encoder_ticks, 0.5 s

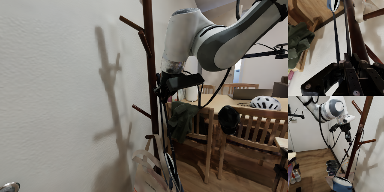R joints -18 0 25 -130 -37 147 68, 599 31 323, 38 -29 -88, 52 85 -6, 12. Camera 358 470 477, 63 -74 -24, -78 -62 -9
1847,2051,2332,564,1626,3721,2821,12

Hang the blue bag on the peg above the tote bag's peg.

1858,1882,2275,517,1801,3680,2613,0
